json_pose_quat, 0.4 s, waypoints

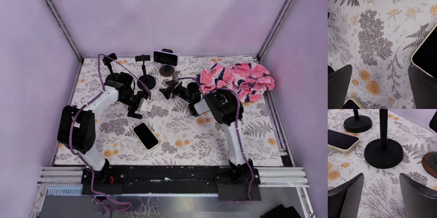R 463 25 83, 58 81 2, 81 -58 -1, 57. L 314 122 98, 0 -66 -75, -89 33 -30, 86. Camera -185 -8 955, 50 3 -87, 1 -100 -3
{"right": {"position": [0.463, 0.025, 0.083], "rotation": [0.327, -0.624, -0.318, -0.634], "gripper": 0.057}, "left": {"position": [0.314, 0.122, 0.098], "rotation": [0.184, 0.493, -0.795, 0.301], "gripper": 0.086}}

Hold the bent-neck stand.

{"right": {"position": [0.493, 0.059, 0.098], "rotation": [0.330, -0.571, -0.272, -0.701], "gripper": 0.056}, "left": {"position": [0.233, 0.113, 0.078], "rotation": [0.133, 0.412, -0.888, 0.153]}}
